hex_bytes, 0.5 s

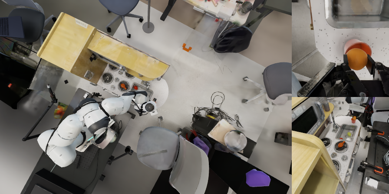R 75 1213 23, 12 99 10, 43 -14 89, 38. Camera 1275, 0 100 8, 100 0 0

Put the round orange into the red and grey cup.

7FB80B7F6800800800FFF
